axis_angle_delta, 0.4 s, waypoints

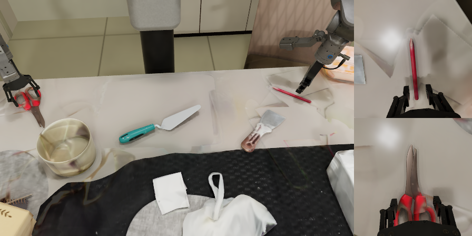R 262 -443 53, 28 18 -94, 55 -84 0, 64. L 278 478 52, -11 -12 -99, -80 60 2, 31. Camera 965 24 771, -63 3 -78, 6 100 -1

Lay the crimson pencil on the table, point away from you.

right position: 0.0 0.0 0.0; rotation: 0.39 -0.91 -0.09 0.1; gripper: 6.4
left position: -0.5 -1.2 0.0; rotation: -0.78 -0.47 0.42 1.3; gripper: 3.0
